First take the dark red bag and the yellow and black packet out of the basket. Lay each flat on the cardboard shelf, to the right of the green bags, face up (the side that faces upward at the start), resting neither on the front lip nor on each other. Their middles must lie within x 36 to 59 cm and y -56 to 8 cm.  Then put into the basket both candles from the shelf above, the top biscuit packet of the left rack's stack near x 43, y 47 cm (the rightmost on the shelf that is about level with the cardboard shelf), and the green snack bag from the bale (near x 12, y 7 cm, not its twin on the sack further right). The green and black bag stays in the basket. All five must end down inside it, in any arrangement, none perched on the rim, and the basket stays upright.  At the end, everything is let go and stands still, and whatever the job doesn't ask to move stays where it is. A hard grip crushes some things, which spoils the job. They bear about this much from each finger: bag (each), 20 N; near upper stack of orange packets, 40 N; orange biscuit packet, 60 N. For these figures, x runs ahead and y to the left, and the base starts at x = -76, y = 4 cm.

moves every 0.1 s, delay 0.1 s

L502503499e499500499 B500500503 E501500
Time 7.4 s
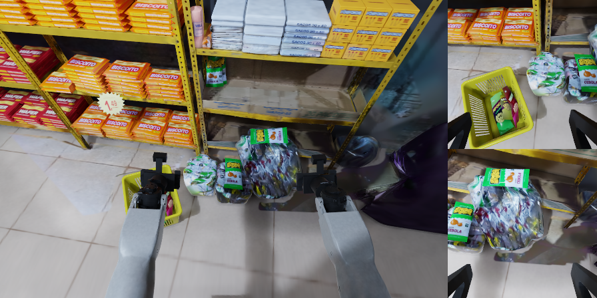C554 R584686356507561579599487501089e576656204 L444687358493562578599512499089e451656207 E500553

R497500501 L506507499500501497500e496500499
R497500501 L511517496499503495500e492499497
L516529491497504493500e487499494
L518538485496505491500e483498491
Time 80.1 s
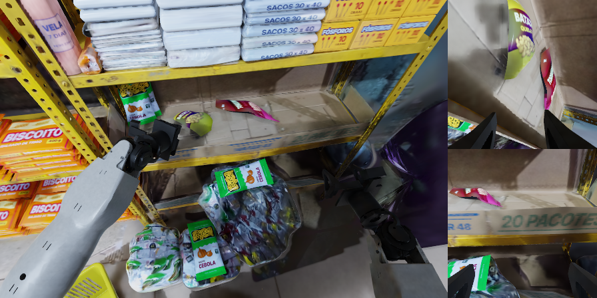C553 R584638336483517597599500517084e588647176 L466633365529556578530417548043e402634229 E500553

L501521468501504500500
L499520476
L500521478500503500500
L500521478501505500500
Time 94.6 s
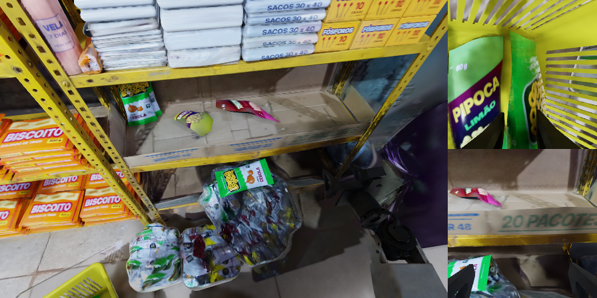C553 R584638336483517597599500517084e588647176 L369764243522582552567449553028e385618186 E500553

L504525505
L509518508
L509515505
L504514503
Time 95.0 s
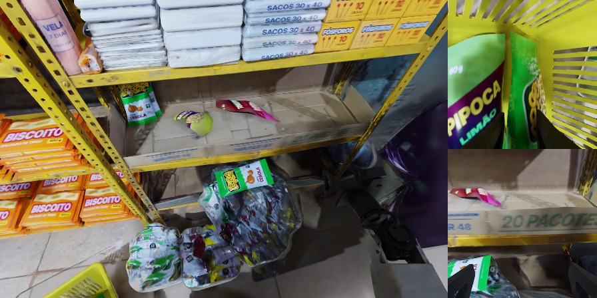C553 R584638336483517597599500517084e588647176 L371771244521582552568449553028e391625189 E500553

L500514500
L501509502
L501508503
L501508501
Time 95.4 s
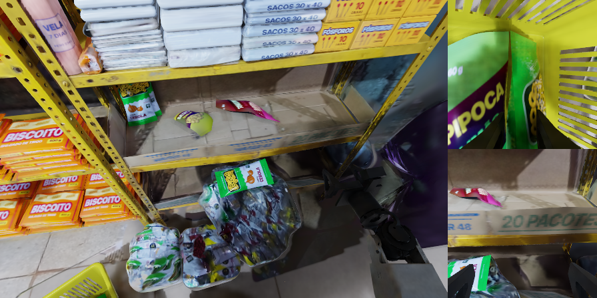C553 R584638336483517597599500517084e588647176 L370775244521583552568449553028e396630192 E500553

L501510500
L503510501
L502509502
L502506503
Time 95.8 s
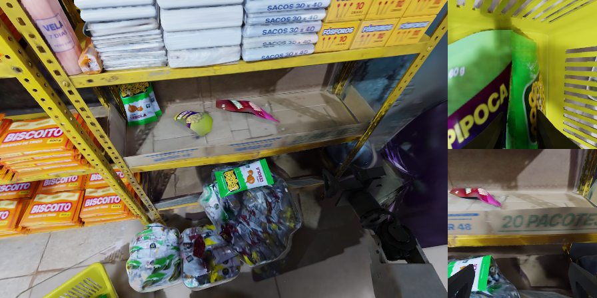C553 R584638336483517597599500517084e588647176 L370777244521583552568449553028e399633195 E500553

L502503502
L502502500
L502502499
L501502499
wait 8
L500501500500501500516
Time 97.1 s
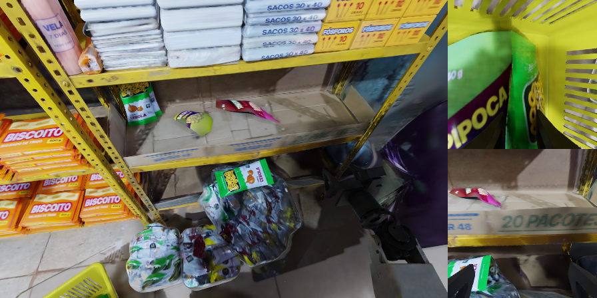C553 R584638336483517597599500517084e588647176 L370778245521583553568449553028e400634197 E500553

L500500499500502500516
L498491494500501500510
L494482489
L488471483499501501500
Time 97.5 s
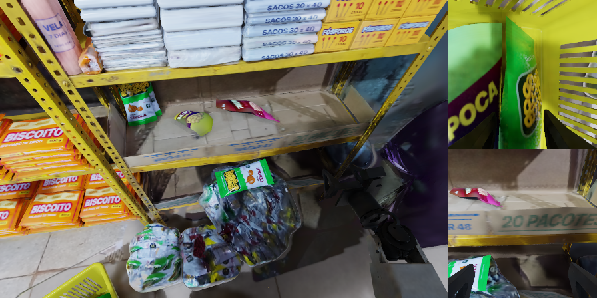C553 R584638336483517597599500517084e588647176 L374777245524582553568447551042e398632194 E500553

L481467480497501504500
L486462489497501505500
L492461496496500505500
L498458502496501505500
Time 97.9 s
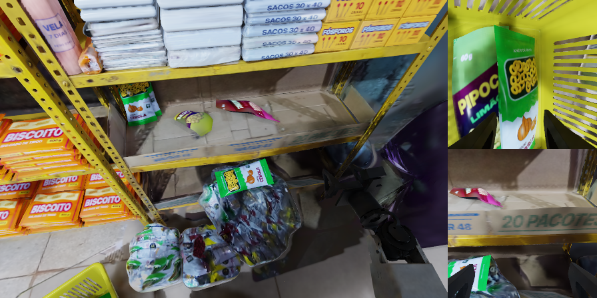C553 R584638336483517597599500517084e588647176 L370764239519585549570453554042e383616184 E500553

L497456502496501506500
L496454502496501507500
L496454500495501507500
L497455500495501507500
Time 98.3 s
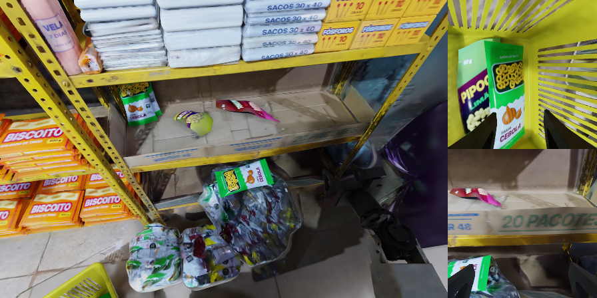C553 R584638336483517597599500517084e588647176 L370747242512588545573461556042e370596184 E500553

L497456502495501506500
L497458503496502506500e475448532
L497459503496502506500e478449537
L497473503497501505500e487467527
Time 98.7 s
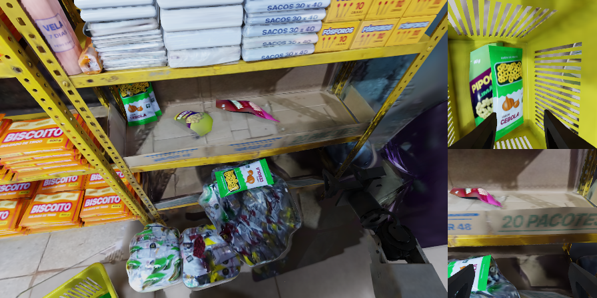C553 R584638336483517597599500517084e588647176 L370732242505591540576470558042e361578191 E500553

L497486505e494483514
L497497501
L499502499
L499502499
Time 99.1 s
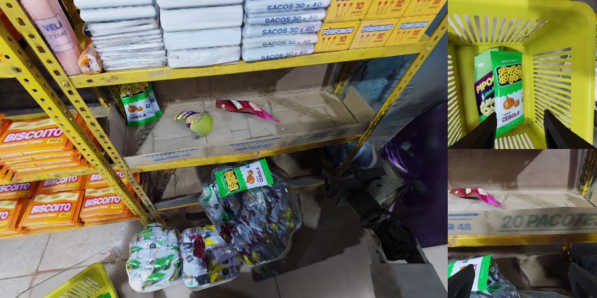C553 R584638336483517597599500517084e588647176 L370726244503592539577473557042e358570197 E500553

L498502499
L498502499
L499502499
L499502500
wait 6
B501500506
B501500512
B500500516
L500502499 B500500518
L501502499 B500500519
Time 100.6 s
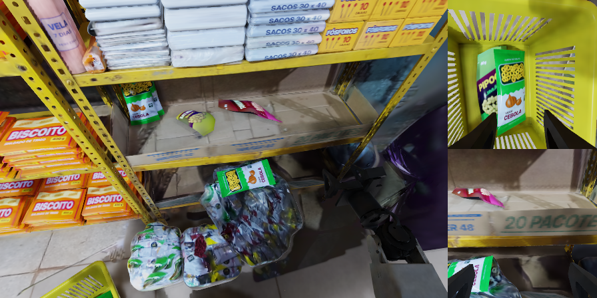C553 R583638336483517597598500518084e589647176 L369726243502592539577473558042e358571196 E500553

B499500519
B499500519
B499500519
B499500519
